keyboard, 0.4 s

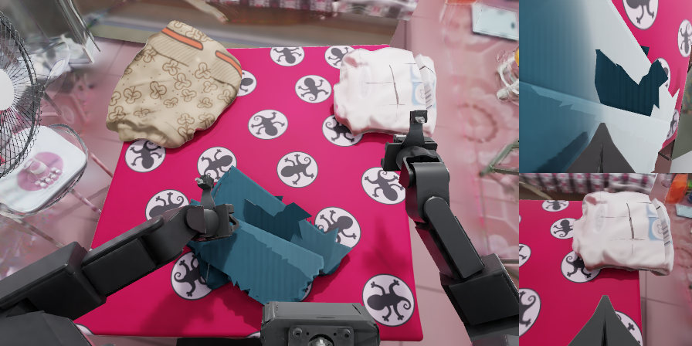R 311 663 429, 2 53 85, 100 -3 0, 0. L -64 758 257, 56 79 25, 82 -57 -2, 0. Camera 849, -1 89 46, 100 1 0

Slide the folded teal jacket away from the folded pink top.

R> d7 w15 i1 e3
